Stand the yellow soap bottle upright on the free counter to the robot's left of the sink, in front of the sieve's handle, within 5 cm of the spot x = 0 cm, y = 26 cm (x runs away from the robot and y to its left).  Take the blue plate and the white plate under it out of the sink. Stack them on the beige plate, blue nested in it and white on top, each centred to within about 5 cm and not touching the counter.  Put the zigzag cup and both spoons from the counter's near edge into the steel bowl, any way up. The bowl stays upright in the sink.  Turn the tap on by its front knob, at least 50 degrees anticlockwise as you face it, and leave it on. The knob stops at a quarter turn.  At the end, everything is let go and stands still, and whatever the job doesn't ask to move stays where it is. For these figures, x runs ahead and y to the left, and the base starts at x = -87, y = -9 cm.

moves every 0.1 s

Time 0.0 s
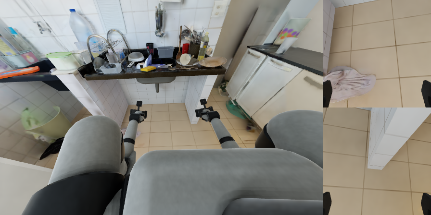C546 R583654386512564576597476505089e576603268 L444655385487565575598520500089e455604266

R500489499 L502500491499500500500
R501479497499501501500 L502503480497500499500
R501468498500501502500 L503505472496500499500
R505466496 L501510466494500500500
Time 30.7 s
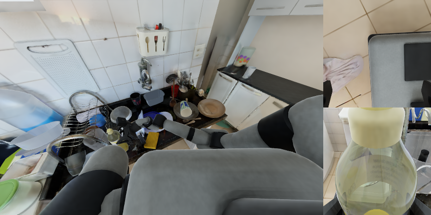C545 R433616305415531458456500590058e556592286 L462727282502595532600500495089e461609221

R499500498
hold
hold
hold
R500500500500500500528
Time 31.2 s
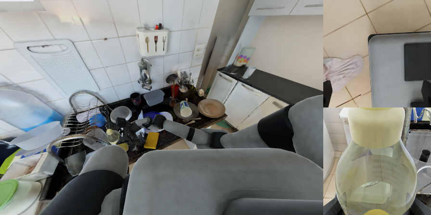C545 R433616305415531458456500590061e556592286 L462727282502595532600500495089e461609221

R500500500500500500528
R500500500500500500520
hold
hold
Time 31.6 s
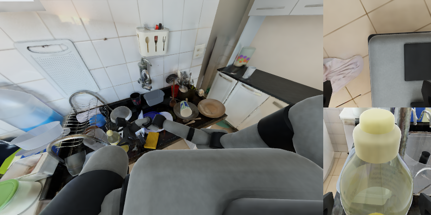C545 R432616305415531458456500590084e556592286 L462727282502595532600500495089e461609221

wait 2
R511499505
R521498510
R530497516501500500500
R533497522503500501500
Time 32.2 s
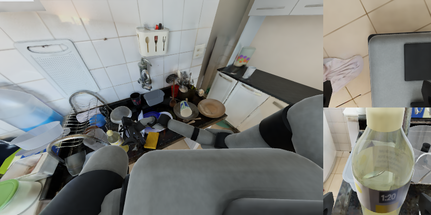C545 R440617307415531457455500589084e562592286 L462727282502595532600500495089e461609221

R529496520504500502500
R528499520507499503500
R529500521510497504500
R522500518508498502500
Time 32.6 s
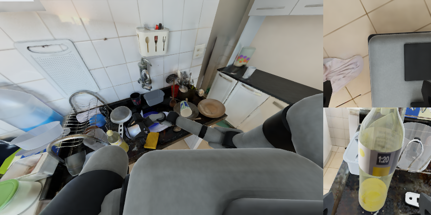C545 R451616314414530458453489588084e569591286 L462727282502595532600500495089e461609221

R522505519510498503500
R525507521514496505500
R530511528516496505500
R530512525516496505500
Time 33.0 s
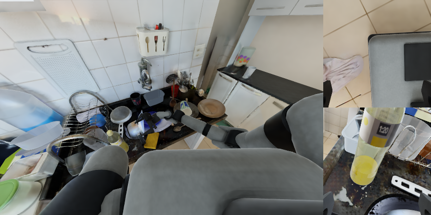C545 R459619321414531459450471581084e571590286 L462727282502595532600500495089e461609221

R529509524516496506500
R528507524516496507500
R528508525516496506500
R525507523516495506500
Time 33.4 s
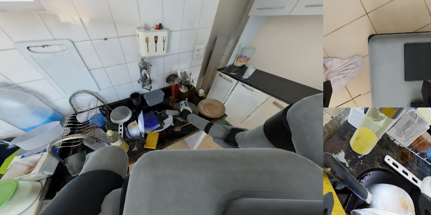C545 R473625331414533461449445566084e571589288 L462727282502595532600500495089e461609221

R523505523516496506500
R523505523515497506500
R520504523515498503500
R517504521514500501500
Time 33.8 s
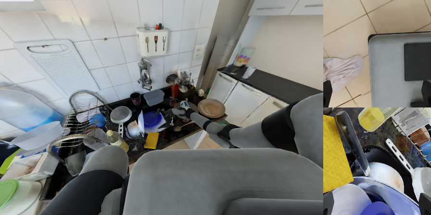C545 R483630339414537465449430551084e566588291 L462727282502595532600500495089e461609221

R512503518513502499476
R511505518511505497476
R508504516510508495487
R506508513509510492500
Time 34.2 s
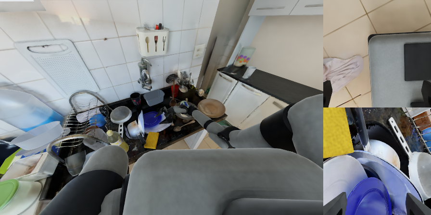C545 R486632346415548477447426541058e567591289 L462727282502595532600500495089e461609221

R507511510508512490500
R507511510507513490500
R506510510507514490500
R505510510507514490500
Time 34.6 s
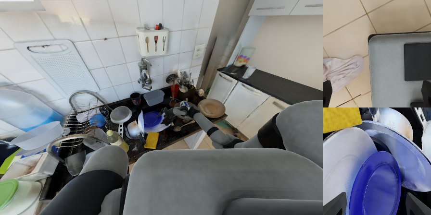C545 R489637350422563499443430544058e570598278 L462727282502595532600500495089e461609221

R504509509507513490500
R504510508507512490500
R502508506507511491500
R502506506506510492500
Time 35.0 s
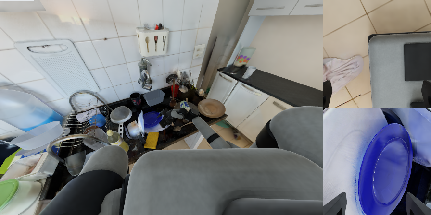C545 R490642354434573518440435547058e570602271 L462727282502595532600500495089e461609221

R501504505505508494500
R500500504503504498500
R501499504503504498500
R502500506504506495500
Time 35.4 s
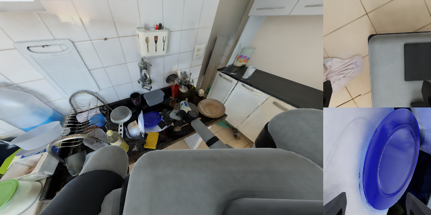C545 R491644355440576525440437549058e570604268 L462727282502595532600500495089e461609221

R500501505504507495500
R500502504504506496500
R500500503502504498500
R498495502
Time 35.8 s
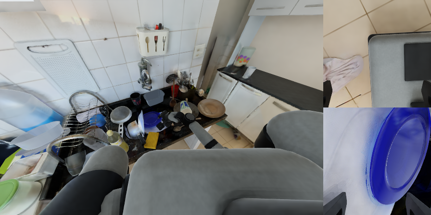C545 R492647355448579531439440551058e569605266 L462727282502595532600500495089e461609221

R498493503
R499494503
R499494503
R499494503
R499495502
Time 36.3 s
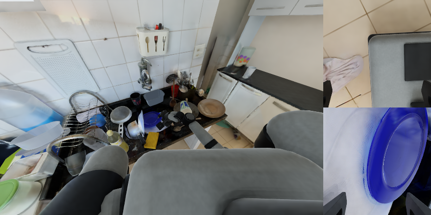C545 R492646356448579532439439551058e568605266 L462727282502595532600500495089e461609221

R500497502
R500498501
hold
R497503503
R494507506
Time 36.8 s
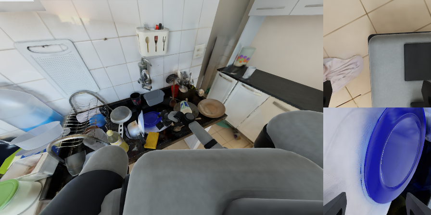C545 R491646356447579532440439551058e568605266 L462727282502595532600500495089e461609221

R489514509501501501500
R487516513
R487512511
R490508509
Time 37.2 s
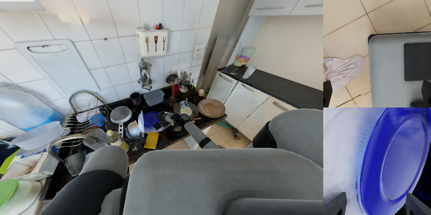C545 R487653359447578533441438552058e563604270 L462727282502595532600500495089e461609221

R491505508
R491506507
R491504506501500501500
R491501507502500502500
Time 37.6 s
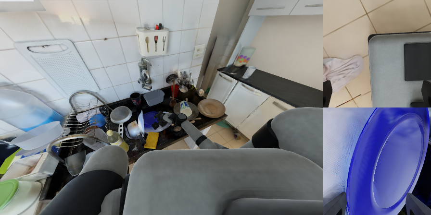C545 R483655363446577534442437551058e560603273 L462727282502595532600500495089e461609221

R493494507506500507488
R494487506510501513488
R495484506512501515476
R496484506512501515484
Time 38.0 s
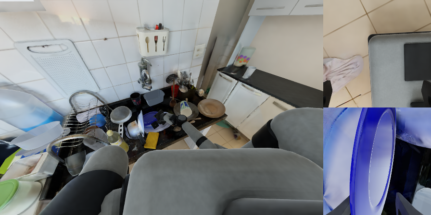C545 R480649366434560545455421541034e560604272 L462727282502595532600500495089e461609221

R497488504511501515474
R499490504510502514483
R500497501505501508479
R501500500501500502489
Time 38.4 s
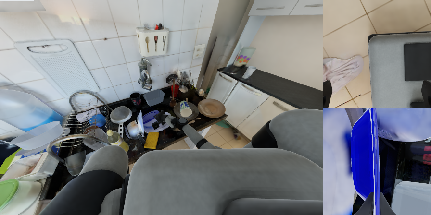C545 R479647367428545552468411533005e560604271 L462727282502595532600500495089e461609221

hold
R500497501
R500497501
R502496502
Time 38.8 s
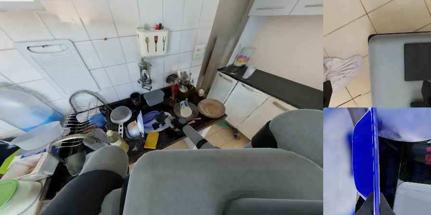C545 R479647367428546552468411533004e560605270 L462727282502595532600500495089e461609221

R504495502
R508493502501500502496
R512491502502500503496
R515485504505500507496
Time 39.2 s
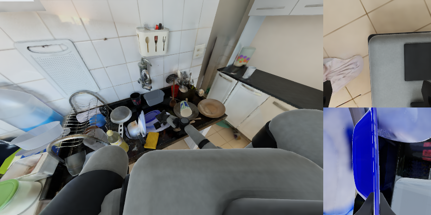C545 R483646367426542553470410531004e562605270 L462727282502595532600500495089e461609221

R517479504508500510496
R526474500510501507496
R535471496511503503496
R540470493511505502496
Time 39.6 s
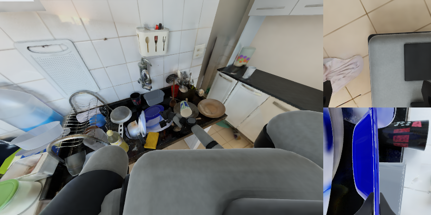C545 R491635367424529558478404519004e569605266 L462727282502595532600500495089e461609221

R542474492510506500496
R541477489509507502496
R541476489509507505496
R532481491506506506496
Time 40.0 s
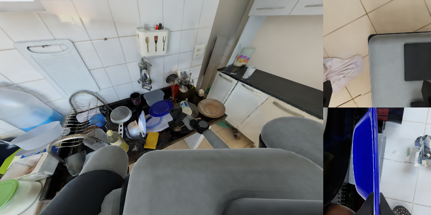C545 R509624364430517569483402507004e579605254 L462727282502595532600500495089e461609221

R521489494503505505496
R513492495502503505496e500502487
R511491497503503504496
R509491499503503504496
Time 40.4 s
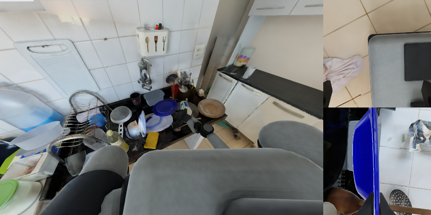C545 R515623362433512573488401506004e581605249 L462727282502595532600500495089e461609221

R505490498502502503496
R507492499502502503496
R508492499502502503496
R508493499502502503496
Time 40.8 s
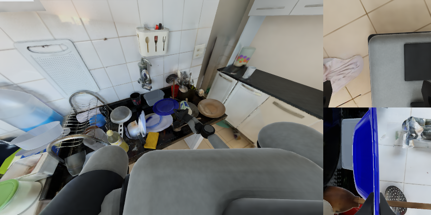C545 R517621361434508574492400503004e581606247 L462727282502595532600500495089e461609221

R507493499502501502496
R504495500
R502495500
R501495500
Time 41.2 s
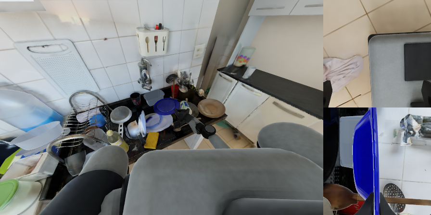C545 R518620361434507575493400503004e581606246 L462727282502595532600500495089e461609221

R501495500
R501496501
R501495501
R501497500
R501498500
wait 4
R509495495500502501496
R517490490501504502496
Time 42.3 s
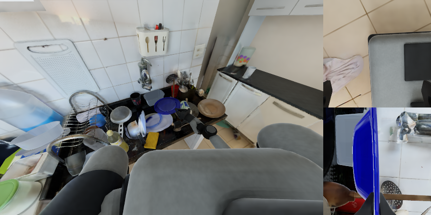C545 R519618360435505576495400502004e581606245 L462727282502595532600500495089e461609221

R525488488502507502496
R529493487501508503496
R526495488500507503496
R527496494500508501496
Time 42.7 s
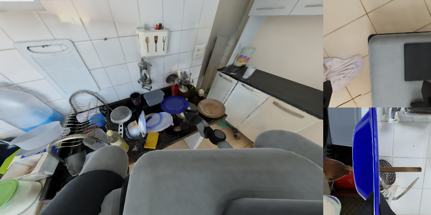C545 R532614356444501583499400500004e584605235 L462727282502595532600500495089e461609221

R531496497501509501496
R530495500502509501496
R528498503502509501496
R530500507502510500496
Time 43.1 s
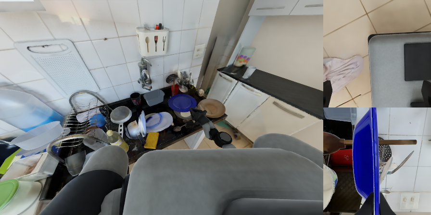C545 R545612357456497590499400497004e583605231 L462727282502595532600500495089e461609221

R533501509502511500496
R534503509501511500496e487505498
R535504509501512500496e486506499
R534506509501512499496
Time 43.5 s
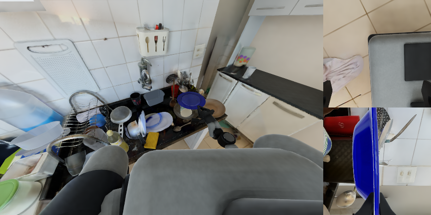C545 R559613360471495595499400494004e580606230 L462727282502595532600500495089e461609221

R532507507500511499496
R536507507499511498496
R534507506499510498496
R534510505499510497496
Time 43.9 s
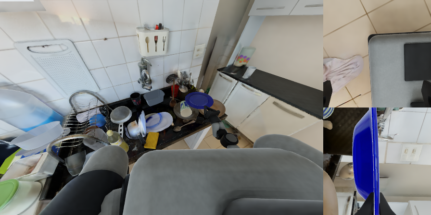C545 R573616362485496599496400495004e578607230 L462727282502595532600500495089e461609221

R535509505499511496496e492503504
R535508505499510496496e492503505
R533510504498510497496
R534513503497510496496
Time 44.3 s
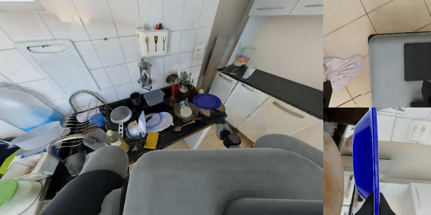C545 R585620363497498600491400498004e576608231 L462727282502595532600500495089e461609221

R529512502497508497496
R523513502498506497496
R518513503499505497496
R516512503499505498496
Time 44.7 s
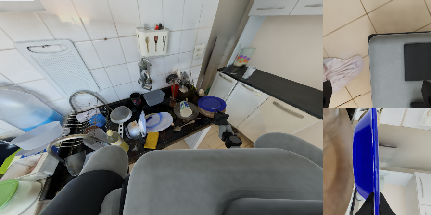C545 R596627363507502600487401503004e576608233 L462727282502595532600500495089e461609221

R511507502499503499496
R506506503
R504507503500501499496e494502507
R503508502e492502507
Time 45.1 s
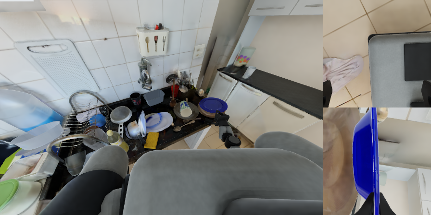C545 R598630363511502599487401504004e575609235 L462727282502595532600500495089e461609221

R502507502
R502506503500501499496
R502505503
R500505503
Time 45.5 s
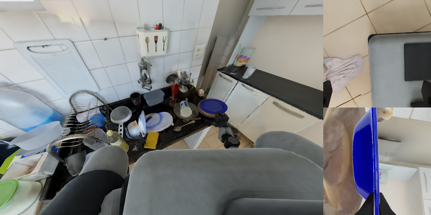C545 R600633363511502599486401504004e574609236 L462727282502595532600500495089e461609221

R500505502
R498502502
R497499503
R497499503
R497499503
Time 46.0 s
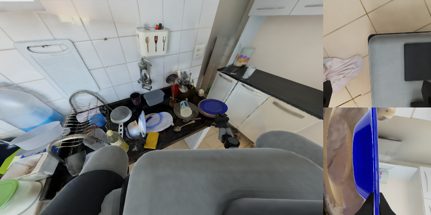C545 R600634363512502599486401504004e574609236 L462727282502595532600500495089e461609221

R497499503
R498499502
hold
hold
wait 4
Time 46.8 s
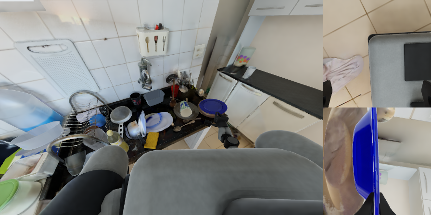C545 R600634363511502599486401504004e574609237 L462727282502595532600500495089e461609221

R500500500500500500514
R500500500500500500512
R500500500500500500510
hold
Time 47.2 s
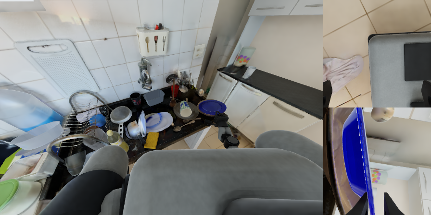C545 R600634364511502599486401503015e574609237 L462727282502595532600500495089e461609221

hold
hold
R500501500496501500500
R500501500492501501500
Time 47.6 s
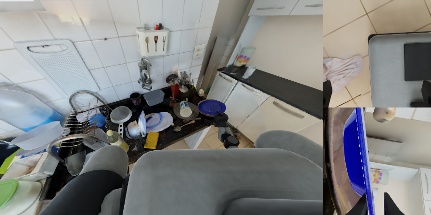C545 R599634364511505599486401506015e574609236 L462727282502595532600500495089e461609221

R500500499487502501512
R502501499483503502512
R505501498482504502514
R506503498482504502508
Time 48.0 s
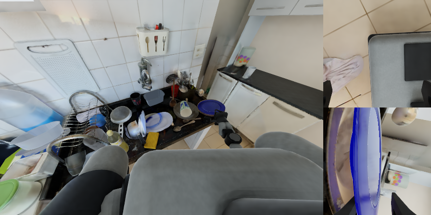C545 R598634365514528595490405529031e574609234 L462727282502595532600500495089e461609221

R505504498482504502511
R506506498481504501508
R505504495484503501509
R504502493486503501506
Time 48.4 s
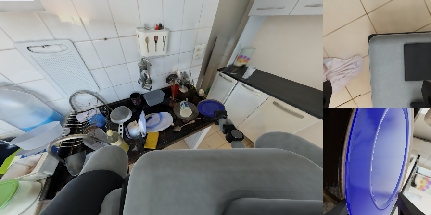C545 R599638363517551584494415553043e575609233 L462727282502595532600500495089e461609221

R502498483492502500500
R499496473
R485502473498496501479
R471512477495491502479
